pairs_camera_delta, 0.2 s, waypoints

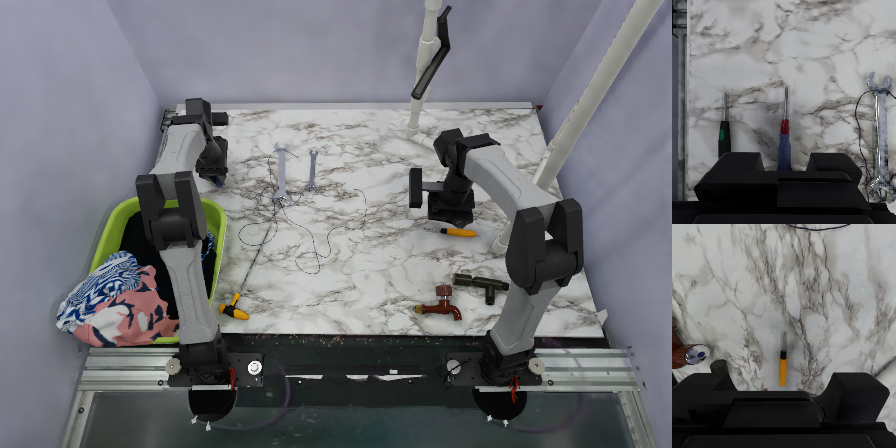R 303 -16 996, -1 49 87, 9 -87 49, 46. L -315 -115 1112, -1 19 98, 100 -1 1, 16. Camera 948, 0 -49 -87

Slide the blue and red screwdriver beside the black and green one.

R: position x=+0 y=+0 z=+0 rotation rx=-0.1 ry=+0.3 rz=+0.3 grip=-1 | L: position x=-1 y=+13 z=+7 rotation rx=-2.1 ry=+0.0 rz=+0.0 grip=-16
